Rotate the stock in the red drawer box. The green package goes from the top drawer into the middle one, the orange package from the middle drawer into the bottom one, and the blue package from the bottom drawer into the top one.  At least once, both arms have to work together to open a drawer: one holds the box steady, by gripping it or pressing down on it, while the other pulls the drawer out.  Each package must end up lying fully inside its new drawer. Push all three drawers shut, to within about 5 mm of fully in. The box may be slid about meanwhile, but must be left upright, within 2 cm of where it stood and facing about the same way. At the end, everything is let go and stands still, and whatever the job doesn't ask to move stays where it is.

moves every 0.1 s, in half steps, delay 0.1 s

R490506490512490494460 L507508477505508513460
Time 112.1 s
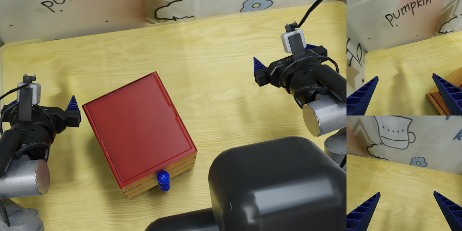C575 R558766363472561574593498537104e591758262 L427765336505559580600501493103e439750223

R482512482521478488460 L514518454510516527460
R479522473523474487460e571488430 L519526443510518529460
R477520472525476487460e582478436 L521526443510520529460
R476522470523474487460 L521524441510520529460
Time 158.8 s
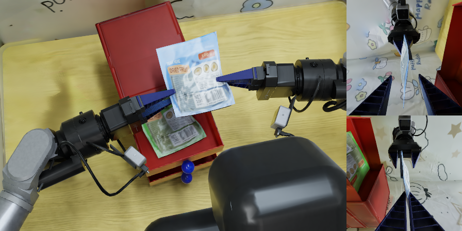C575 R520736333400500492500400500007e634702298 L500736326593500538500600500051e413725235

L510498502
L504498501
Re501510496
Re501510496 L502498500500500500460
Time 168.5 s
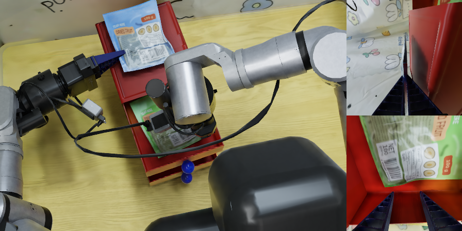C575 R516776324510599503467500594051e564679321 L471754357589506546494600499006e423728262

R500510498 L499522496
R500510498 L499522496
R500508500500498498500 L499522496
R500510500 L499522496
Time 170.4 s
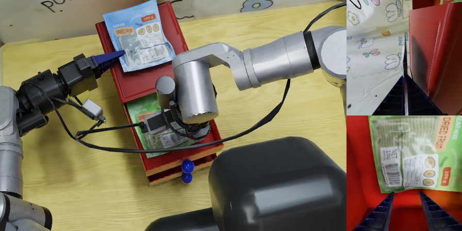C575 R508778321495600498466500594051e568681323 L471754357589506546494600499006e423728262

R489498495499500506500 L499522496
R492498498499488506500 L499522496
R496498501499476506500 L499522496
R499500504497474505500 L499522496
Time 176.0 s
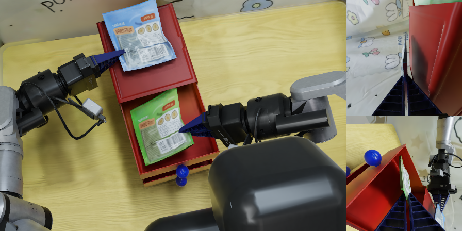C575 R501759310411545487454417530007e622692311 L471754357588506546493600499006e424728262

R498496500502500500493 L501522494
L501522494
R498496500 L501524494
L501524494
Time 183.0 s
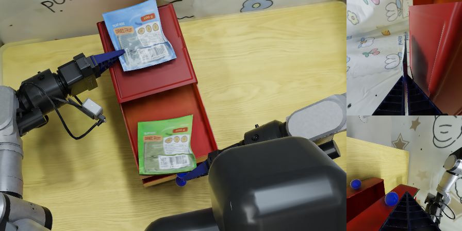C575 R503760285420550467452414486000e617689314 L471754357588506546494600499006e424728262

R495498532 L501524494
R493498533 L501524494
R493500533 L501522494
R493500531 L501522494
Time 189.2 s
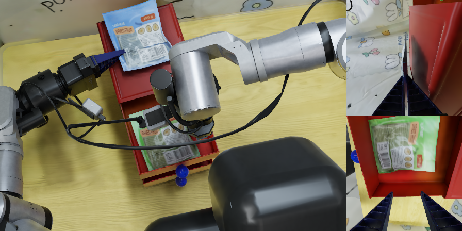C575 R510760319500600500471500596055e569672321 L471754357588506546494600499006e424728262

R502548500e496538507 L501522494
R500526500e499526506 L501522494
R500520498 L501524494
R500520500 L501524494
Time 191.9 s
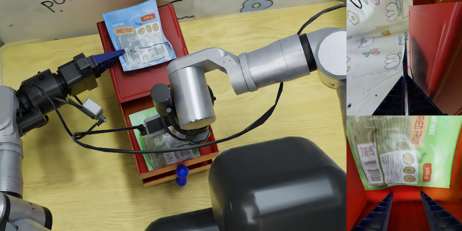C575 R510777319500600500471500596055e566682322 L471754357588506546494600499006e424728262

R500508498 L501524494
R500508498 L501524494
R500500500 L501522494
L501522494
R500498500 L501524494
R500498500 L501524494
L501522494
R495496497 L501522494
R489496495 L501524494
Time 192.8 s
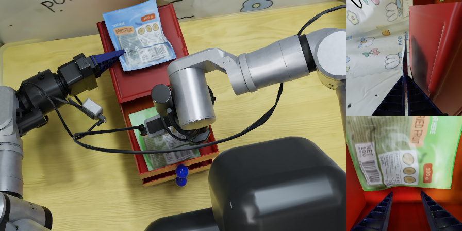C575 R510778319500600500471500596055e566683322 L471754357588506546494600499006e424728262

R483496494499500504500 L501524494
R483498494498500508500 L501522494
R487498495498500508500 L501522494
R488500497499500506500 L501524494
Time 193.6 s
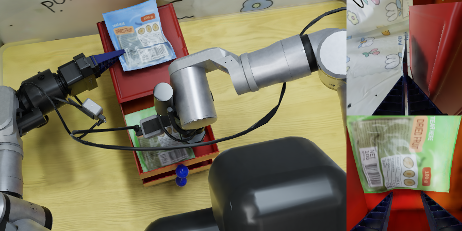C575 R505778318493600498471500596055e568684323 L471754357588506546494600499006e424728262

R496498501499476506500 L501524494
R498500502497472505500 L501524494
R496500499496472507500 L501522494
R495498497499486506500 L501522494
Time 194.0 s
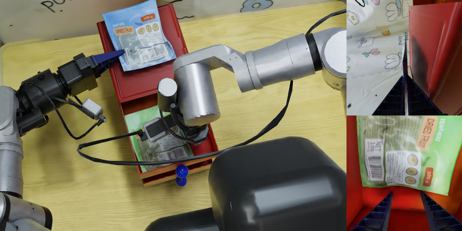C575 R506778319491599495455500589055e569684323 L471754357588506546494600499006e424728262

R491498494 L501524494
R491498496 L501524494
R493498496 L501522494
R493498496 L501522494
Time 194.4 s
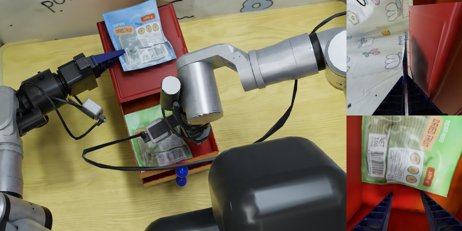C575 R506778318490599495453500588055e571685323 L471754357588506546494600499006e424728262

R493498496 L501524494
R493498496 L501524494
R493498496 L501522494
R487492495506498510500 L501522494
R483486494513498515500 L501524494
R481484492514500520500 L501524494
R481484492514500522500 L501522494
R486486491514500520500 L501522494
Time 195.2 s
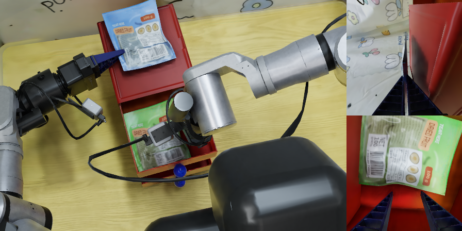C575 R505777319481598504455488588055e575683324 L471754357588506546493600499006e424728262

R486486491514500520500 L502524492
R484488488507506522500 L502524492
R482488488501512525500 L502522492
R482490488498514526500 L502522492
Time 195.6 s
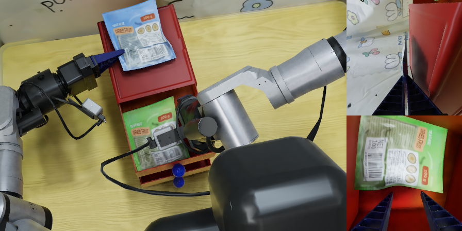C575 R504775319469594513462475589055e581682324 L471754357588506546493600499006e424728262

R482488488500512527500 L502524492
R482486488497512530500 L502524492
R481486485493512531500e554542496 L502522492
R481486485493512531500e555548492 L502522492
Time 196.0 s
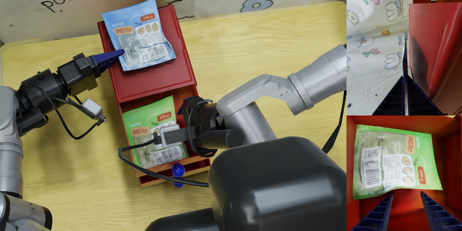C575 R502773318454587517478470593055e589687324 L471754357588506546493600499006e424728262

R481484485493512533500 L502524492
R483484486493508533500 L502524492
R486486489491504531500 L502522492
R486486489491504529500 L501522494
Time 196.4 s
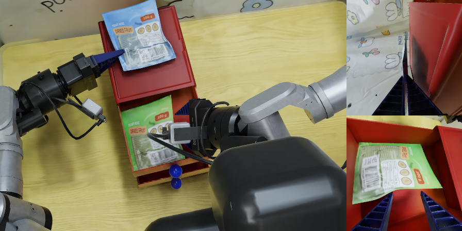C575 R500771317437576518493471595055e601696321 L471754357588506546493600499006e424728262

R486484491491506529500 L501524494
R494486492502500519500 L502524492
R503488497512494509500 L502524492
R500488498521484499500 L502522492
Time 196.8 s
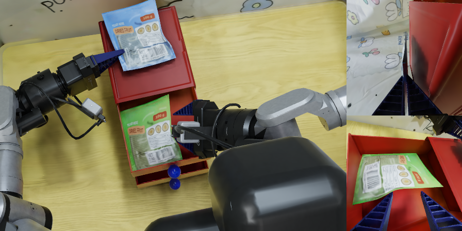C575 R498768317426565519498470595055e609701318 L471754357588506546493600499006e424728262

R495492497526478494500 L502522492
R486494497522476495500e486488507 L502524492
R485498493514474493500 L502524492
R484498496512474494500 L502522492
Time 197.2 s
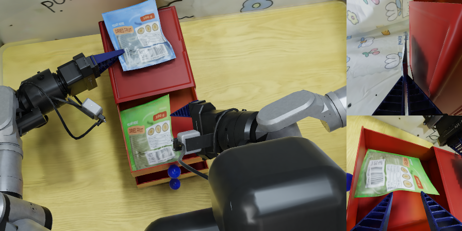C575 R497767316426565517482457588055e608699318 L471754357588506546493600499006e424728262

R484496498512474494500 L502522492
R484500498510474494500 L502524492
R482500498510474494500 L502524492
R482500498508474494500 L502524492
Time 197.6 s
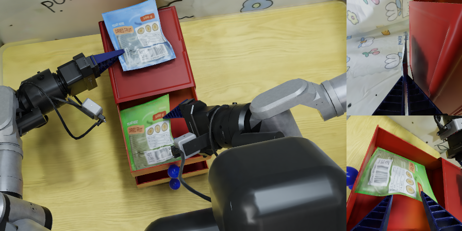C575 R494767315426567508464452580055e604692320 L471754357588506546493600499006e424728262

R482500496508472494500 L502522492
R492500490515472499474 L502522492
R502502482520472504474 L502524492
R512498476518472512460 L502524492
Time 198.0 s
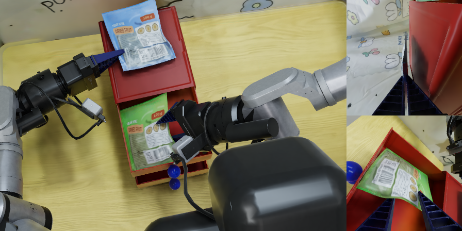C575 R491767314427569499449447568046e599685322 L471754357588506546493600499006e424728262

R515496477517474516466e551530485 L502522492
R517494487513482515476e551532483 L502522492
R511488496511488517480 L502524492
R508482502513488517482 L502524492
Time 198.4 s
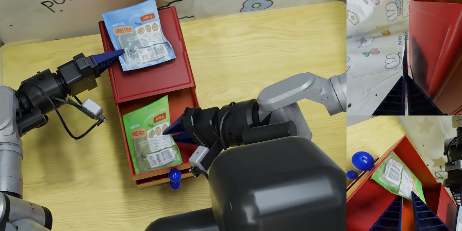C575 R493765310421561494445433550019e607690319 L471754357588506546493600499006e424728262

R510482502513488517485 L502522492
R514474503516486522487 L502522492
R520466504517486526490 L502524492
R513478505511492517492 L502524492
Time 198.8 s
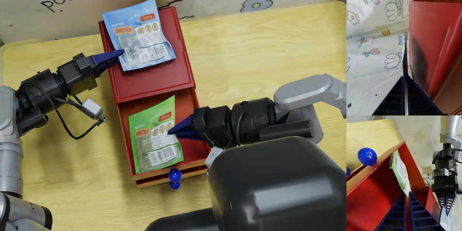C575 R496760310413548491452419534008e616694315 L471754357588506546493600499006e424728262

R503494503503500505492 L502522492
R496496501500500502492 L502522492
R496496499 L502524492
L502524492
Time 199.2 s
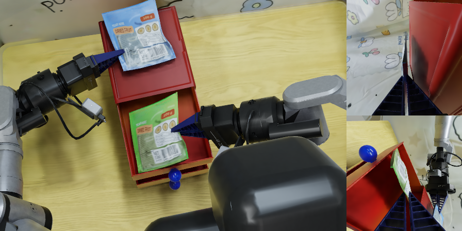C575 R497758311411544491455416532008e620696312 L471754357588506546493600499006e424728262

L502522492
L502522492
L502524492
R508476500497502514493 L502524492
R518452500492504527493 L502522492
R530446496500498527493 L502522492
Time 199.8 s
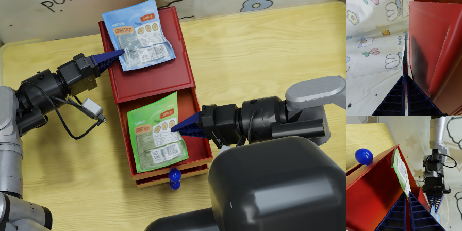C575 R497756310409540490459415532008e622697311 L471754357588506546493600499006e424728262

R529444488513490523493 L502524492
R545456490518488512493 L502524492
R563468494520488504493 L502522492
R549480499515490499493 L502522492
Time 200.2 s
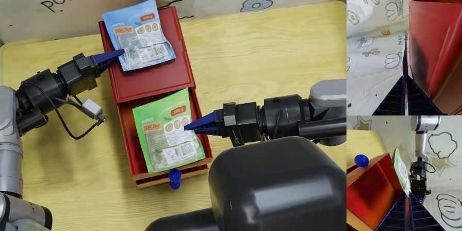C575 R505744309404526487471407523008e632696301 L471754357588506546493600499006e424728262

R549490503509492496493 L502524492
R562494508508494494493 L502524492
R569500513508496494493 L502522492
R569498511508494494493 L502522492
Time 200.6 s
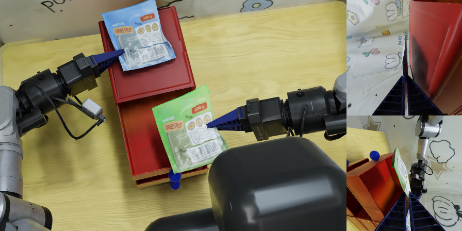C575 R517742309406530483468406515008e637686295 L471754357588506546493600499006e424728262

R571498512510494492493 L502524492
R568498515510494492493 L502524492
R569496513508494494493 L502522492
R571496514508496494493 L502522492
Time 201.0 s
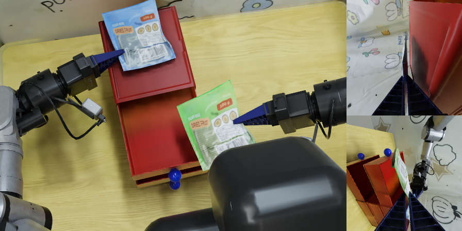C575 R531741311408535480463407507008e641679289 L471754357588506546493600499006e424728262

R565498512508496494493 L502524492
R539500509505498495493 L502524492
R533504509 L502522492
R534506505500498498493 L502522492
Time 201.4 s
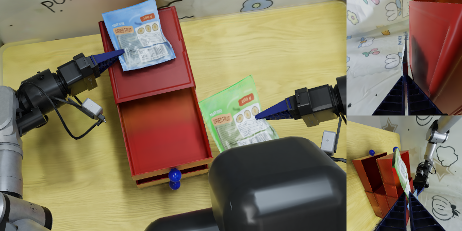C575 R541740313410539479460409502008e642674284 L471754357588506546493600499006e424728262

R535508508 L502524492
R527506506 L502524492
R523506505 L502522492
R518504504500500498493 L502522492
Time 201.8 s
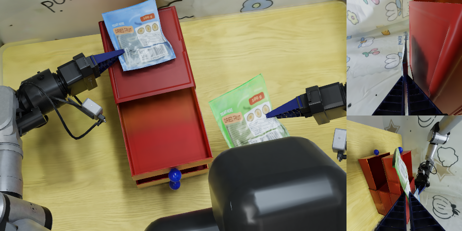C575 R547741314411540479459409501008e643674283 L471754357588506546493600499006e424728262

R516502504 L502524492
R514502503 L502524492
R514504503 L502522492
R514504503 L502522492
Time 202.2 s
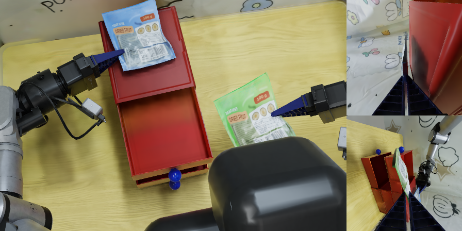C575 R549742315411541479458409500008e643673282 L471754357588506546493600499006e424728262

R514504503 L502524492
R508502502 L502524492
R504502499 L502522492
L502522492
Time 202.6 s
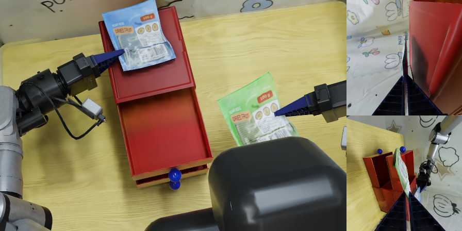C575 R551742315411541479458409500008e643673282 L471754357588506546493600499006e423728262

L502524492
L502524492
L502522492
L502522492
L502524492
L502524492
L502492492
L502462492
L507452469
L514454448504500501495
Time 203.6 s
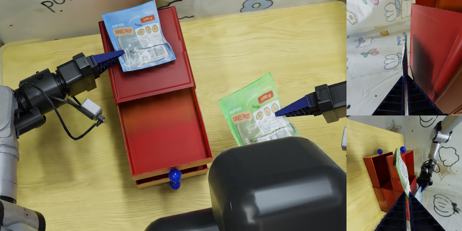C575 R551742315411541479458409501008e643673282 L471751356588509546492600497006e420726258

L515468432
L512478456
L512486454
L516486440498500500495
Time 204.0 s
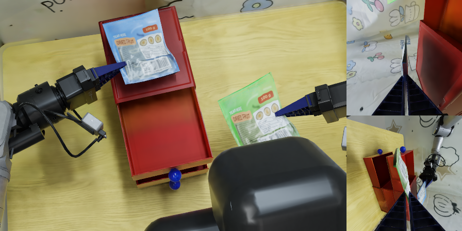C575 R551742315411541479458409501008e643673282 L473745345588509546491600498006e414723246

L518486428496504501495
L514490454
L512494454498504502495
L516494440496504501495
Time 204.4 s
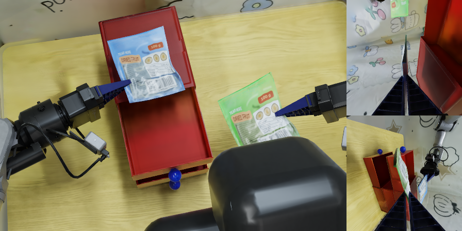C575 R551742315411541479458409501008e643673282 L476743334589511545490599496006e410719236

L520496429496506501495
L514498454
L512498454496504501495
L516496440496504501495
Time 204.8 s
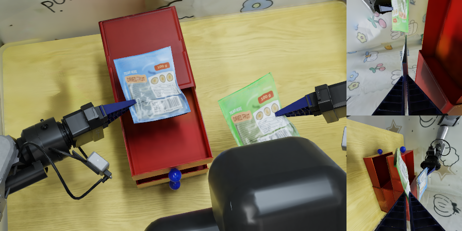C575 R551742315411541479458409501008e643673282 L479743323590512542489599493006e409715228

L521496427496506501495
L514498454
L512498456496504501495
L515496442496506501495
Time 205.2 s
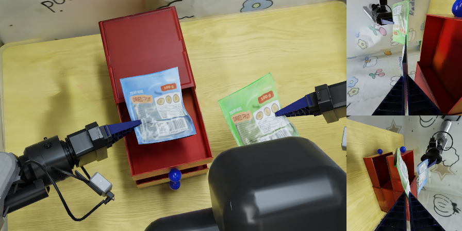C575 R551742315411541479458409501008e643673282 L482743312591514538489599490006e408709221

L521496427496508501495
L515496452
L517502453489504502495
L521508441481504504495
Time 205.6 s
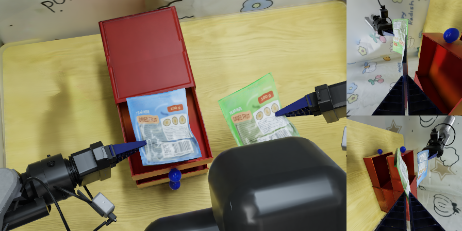C575 R551742315411541479458409501008e643673282 L485742300592517534487598488006e407703215

L522506449485504505495e496448491
L515516497479496503495e491468521
L513530534469490503495
L513538550469488503495
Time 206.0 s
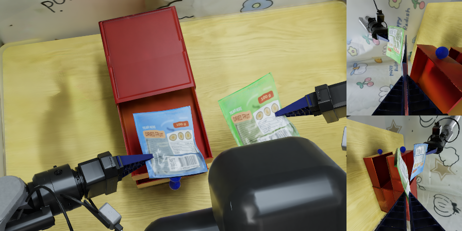C575 R551742315411541479458409501008e643673282 L489746296591524532485595472006e406695216

L512538554473486502495
L505536550482488506495
L503532542493492513495
L499532539498494516495
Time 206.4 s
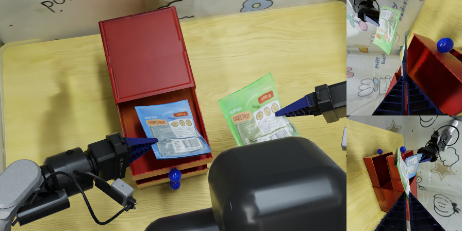C575 R551742315411541479458409501008e643673282 L490753305588532535486588455006e405697225

L498532534500496518495
L501522525488492516514
L503512515478488514510
L506508508475488513520
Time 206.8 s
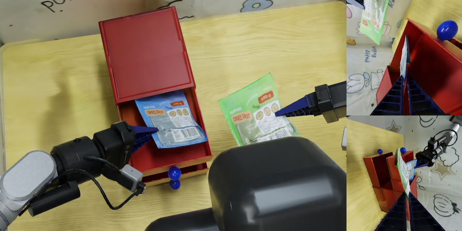C575 R551742315411541479458409501008e643673282 L490759312580546538478582447013e404695233

L508506508475488513514
L504508509477486513515
L500508508480486514508
L500508508481486512511
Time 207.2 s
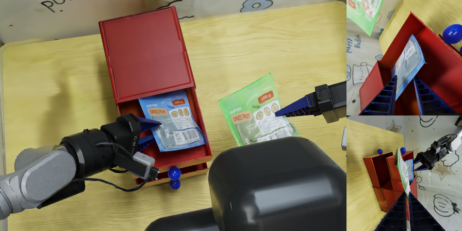C575 R551742315411541479458409501008e643673282 L491761313573558536478570432032e405686241

L500508508481486512508
L502510509479486512511
L505510507479486512507
L497514505478482514507
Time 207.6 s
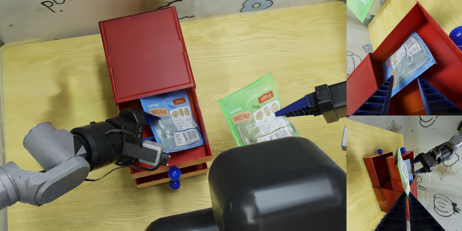C575 R551742315411541479458409501008e643673282 L490764315562571533482554418047e407681249

L489520504478478518500
L487520503478476518506
L489518504480476518500
L485514501484480517500
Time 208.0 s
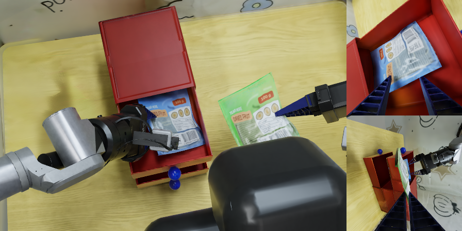C575 R551742315411541479458409501008e643673282 L487769315547583529492537407054e409682256

L484508500489486514500
L484504500491488512500
L491500502494494507500
L494500501495496505500
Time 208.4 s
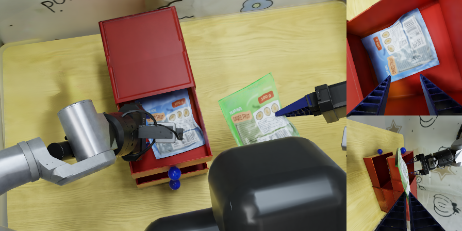C575 R551742315411541479458409501008e643673282 L484771315536590526499528404056e411682261

L488504499494494507500
L488504499494492507500
L488504499494492507500
L490504500494492507500
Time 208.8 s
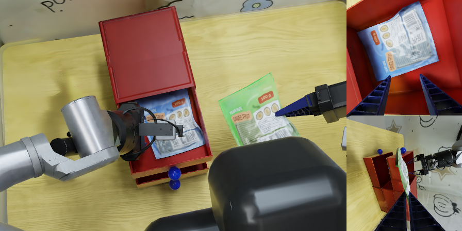C575 R551742315411541479458409501008e643673282 L482771315530592524503524403056e412682263

L496502501497496505500
hold
hold
hold
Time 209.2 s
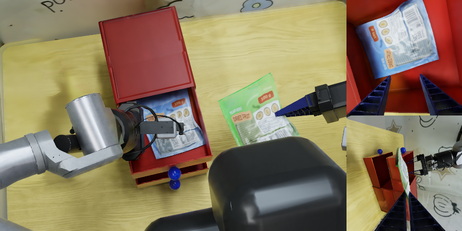C575 R551742315411541479458409501008e643673282 L481772315527593523504523403056e413682264

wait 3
L491472494495510495484
L482444488490522490484
L482440498499526485491
L491452494504530482500
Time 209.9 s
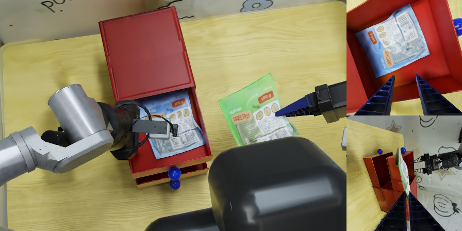C575 R551742315411541479458409501008e643673282 L479765312534593515494518402041e411679260

L495462487504532480500
L494464488504532482500
L498472483506530483489
L501476478508530483489
